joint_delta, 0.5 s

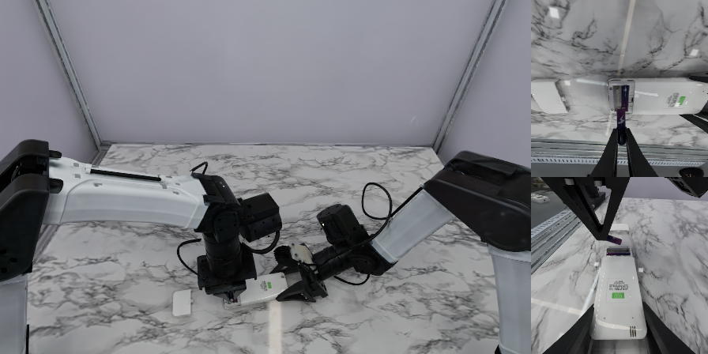R joints 44 118 45 28 -48 -36, 207 -29 14, -17 86 -48, 98 19 -1, 54. L joints -62 114 83 -59 4 -74, 163 68 56, -4 -3 -100, 20 -98 3, 9. Camera -166 2 638, 76 0 -65, 1 -100 1

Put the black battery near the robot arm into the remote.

R500499497517499502459 L489502495494465481494
